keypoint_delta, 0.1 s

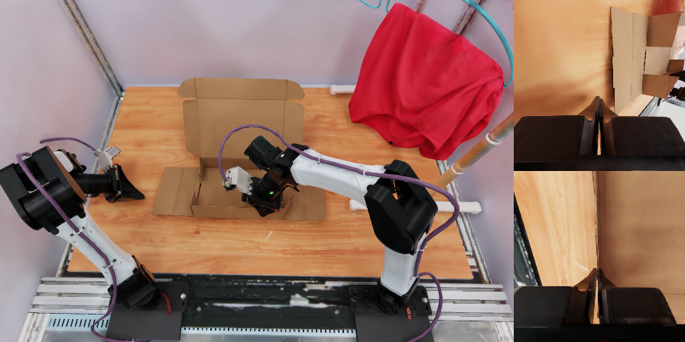R -1 796 334, -46 88 -13, 5 17 98, 2. L -367 829 406, 69 64 34, 69 -73 -4, 0. Camera 855, -2 86 51, 100 2 0

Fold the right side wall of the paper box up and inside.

R497487506493494500492493491 L516510491504498495505498494
